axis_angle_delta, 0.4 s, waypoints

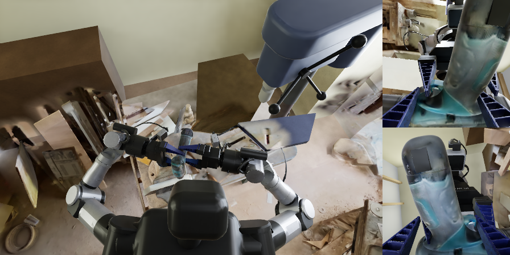R 310 39 375, 23 97 0, -14 3 -99, 85. L 291 35 359, -22 -97 -2, 14 -5 99, 87. Camera -28 -19 1212, 48 2 -88, 3 -100 -1

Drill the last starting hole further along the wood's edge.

right position: -0.2 0.0 -0.5; rotation: -0.53 0.72 -0.44 0.2; gripper: 8.6
left position: -0.2 0.1 -0.2; rotation: -0.90 0.21 0.38 0.6; gripper: 7.2
